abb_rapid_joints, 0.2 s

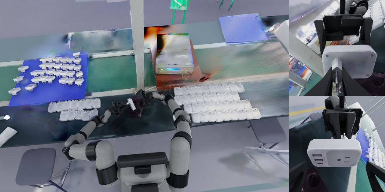R joints -43 14 -41 -42 18 -66 -71, 493 26 192, -18 95 -27, 67 32 67, 90. L joints -29 51 -49 -85 5 -49 -9, 484 90 194, 43 -90 0, -66 -32 -68, 14. Camera -138 -11 1255, 54 -2 -84, -7 -100 -2
T_ROB_R: MoveAbsJ [-42.6,14.4,-41.2,-42.1,17.7,-66.1,-71.4], vmax, fine, tool0;
T_ROB_R: g_MoveTo 90.0;
T_ROB_L: MoveAbsJ [-28.9,50.7,-49.4,-85.1,4.5,-49.3,-9.1], vmax, fine, tool0;
T_ROB_L: g_MoveTo 13.5;

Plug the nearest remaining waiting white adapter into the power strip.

T_ROB_R: MoveAbsJ [-42.6,14.3,-41.1,-42.1,17.3,-66.1,-71.4], vmax, fine, tool0;
T_ROB_R: g_MoveTo 89.6;
T_ROB_L: MoveAbsJ [-28.9,50.3,-49.1,-84.7,4.5,-49.6,-9.4], vmax, fine, tool0;
T_ROB_L: g_MoveTo 0.0;
